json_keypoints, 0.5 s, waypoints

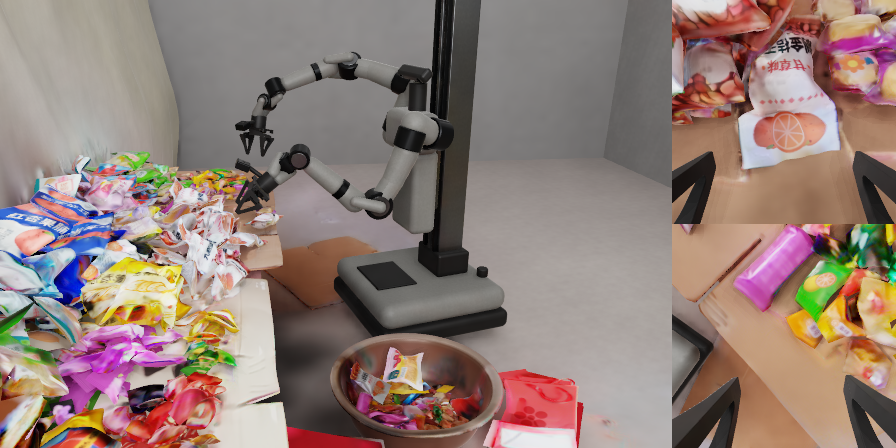R 461 -366 108, 19 17 -97, 65 -76 0, 67. L 607 69 51, 77 -15 -62, -18 -98 1, 89. Camera 901 1768 613, -31 -88 -34, -94 33 0
{"right": {"points": [438.1, -386.3, 223.9, 432.9, -332.9, 108.0, 489.4, -399.6, 107.7]}, "left": {"points": [514.5, 87.2, 125.7, 596.9, 15.9, 51.7, 617.0, 122.9, 51.1]}}

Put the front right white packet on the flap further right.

{"right": {"points": [438.1, -386.4, 224.0, 433.0, -333.0, 108.1, 489.4, -399.7, 107.7]}, "left": {"points": [540.1, 70.3, 94.4, 626.5, 2.9, 20.8, 640.7, 112.0, 19.8]}}
